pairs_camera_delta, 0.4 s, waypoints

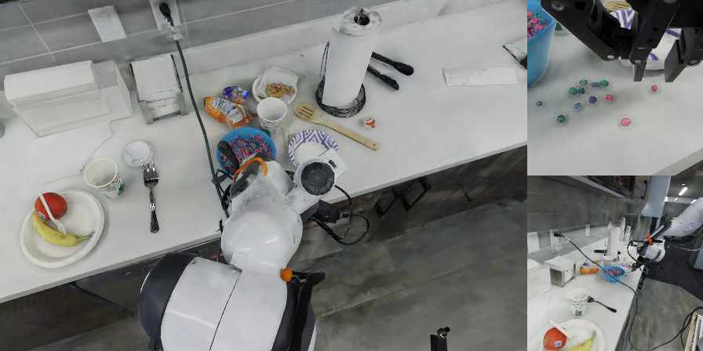R 125 11 1105, 5 1 100, 99 15 -6, 26. Camera 1037, 0 -45 -89

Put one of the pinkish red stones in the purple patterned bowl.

position x=+11 y=+0 z=+37 rotation rx=+1.5 ry=+0.8 rz=+0.0 grip=-1
